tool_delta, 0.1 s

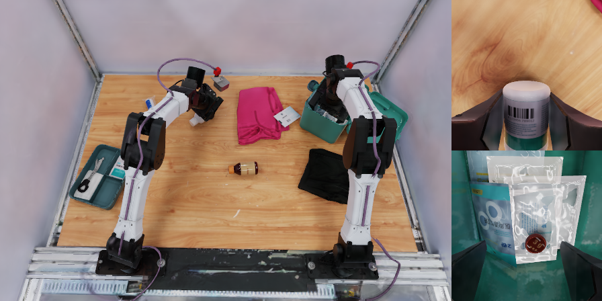R 351 905 669, 24 91 33, 80 1 -61, 82. L -76 958 725, 42 78 47, 67 9 -74, 44. Camera 979, -1 87 50, 100 1 0

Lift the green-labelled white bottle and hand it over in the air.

R512500471502504501501 L519502472495501494456
